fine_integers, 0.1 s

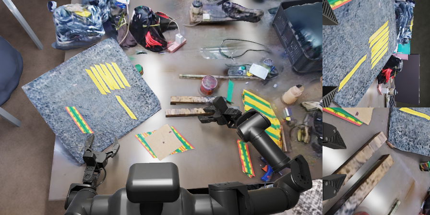R 485 -270 98, 40 52 -76, 76 -65 -5, 51. L 373 242 138, 95 -12 -28, -13 -99 0, 108. Camera -18 -29 1301, 41 -1 -91, -3 -100 0
48514,-27008,9799,-24344,-10851,-8730,5087,37276,24202,13815,24475,-1536,18406,10780

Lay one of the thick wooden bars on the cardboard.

50003,-27879,9697,-23319,-12806,-8283,5176,37276,24202,13815,24475,-1536,18406,10780
